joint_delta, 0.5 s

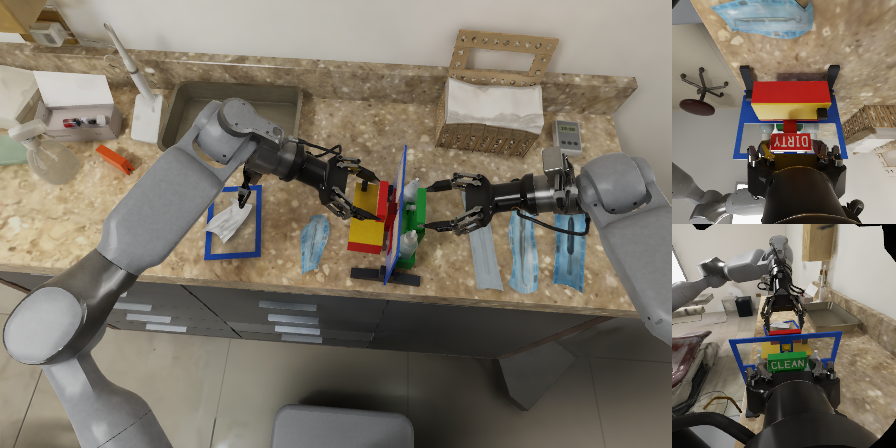R joints -105 -47 65 72 98 0 -74, 544 -111 149, 4 88 -48, 100 -5 0, 72. L joints -52 -54 71 -68 103 -22 -70, 549 -26 153, -5 -85 -52, 100 -6 0, 72. Camera 176 24 821, 43 3 -90, 8 -100 0

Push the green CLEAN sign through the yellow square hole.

R405486547424556570423458 L501487500496496495517459
